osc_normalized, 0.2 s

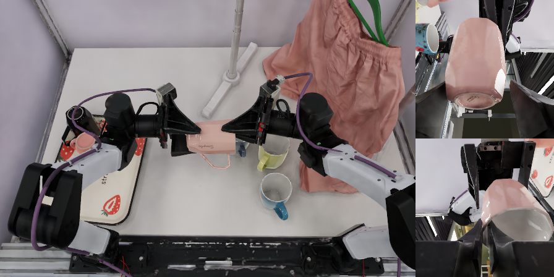R 243 -7 277, 23 97 -2, -2 -1 -100, 7. L 233 67 244, 1 -100 -1, 1 -1 100, 83. Camera -170 17 948, 50 3 -87, 1 -100 -3

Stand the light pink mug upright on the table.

[-0.004, -0.108, -0.028, -0.032, 0.007, 0.007, 1.00, 0.038, 0.148, -0.040, 0.023, 0.014, 0.052, -1.00]
